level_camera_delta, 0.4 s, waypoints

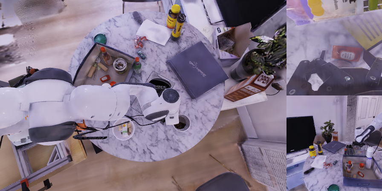R 169 932 79, 15 97 -16, 65 2 76, 88. Camera 942, 0 98 22, 100 0 0

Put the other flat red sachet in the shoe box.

R506502499503501499499
